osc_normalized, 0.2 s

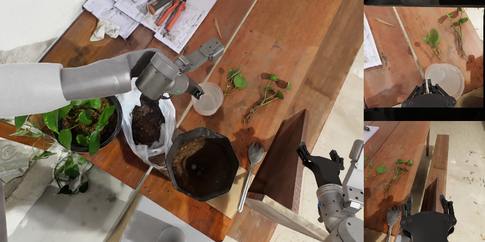R 463 -239 124, 79 10 -60, 13 -99 1, 72. L 513 125 97, 44 -24 -87, -44 -90 2, 5. Camera 218 43 751, 26 12 -96, 41 -91 0

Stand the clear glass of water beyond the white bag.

[0.000, 0.000, 0.000, 0.000, 0.000, 0.000, -0.93, 0.003, 0.000, 0.009, 0.000, -0.005, 0.000, 1.00]
